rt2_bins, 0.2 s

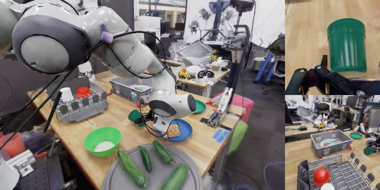R 600 40 35, -16 80 -58, 98 9 -15, 88. Camera 235 -523 502, 51 75 -43, 81 -58 -5

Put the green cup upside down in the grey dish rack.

0 128 128 128 127 128 128 0
